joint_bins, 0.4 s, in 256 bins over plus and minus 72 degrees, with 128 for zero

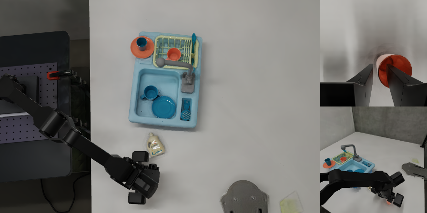R joints -39 160 128 -42 -3 -31, 452 -351 52, 24 -14 -96, -14 -99 11, 16. Camera 519 -348 1207, 1 24 -97, 100 -8 -1

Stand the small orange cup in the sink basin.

128 128 129 127 127 128 0
